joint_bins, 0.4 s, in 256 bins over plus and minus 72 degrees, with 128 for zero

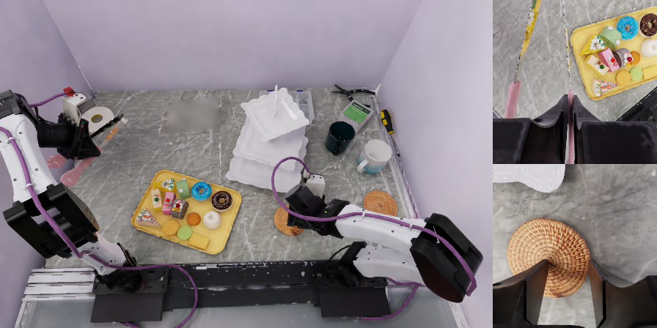R joints 46 64 21 -20 23 46, 176 -183 22, 57 3 -82, -8 -99 -9, 50. L joints 33 89 94 -86 43 63, 279 376 257, 47 -52 -72, -60 -78 17, 5. Camera -192 7 941, 52 -3 -85, -3 -100 2

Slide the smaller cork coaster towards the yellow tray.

136 136 133 124 136 143 141 128 128 128 128 128 128 0
